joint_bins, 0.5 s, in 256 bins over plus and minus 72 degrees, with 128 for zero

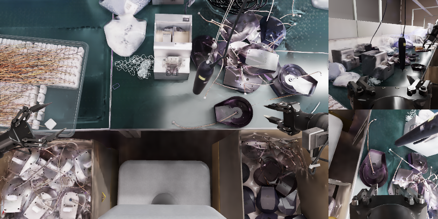R joints -139 17 112 125 14 2 -65, 354 -313 146, 39 39 -84, 86 18 48, 31. L joints 120 -36 -81 -108 -61 -4 68, 321 314 187, 53 -84 -15, -85 -53 0, 88. Camera 177 0 951, 22 0 -98, 1 -100 0

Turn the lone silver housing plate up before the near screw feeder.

127 113 128 133 115 132 127 88 125 137 139 122 127 123 122 255
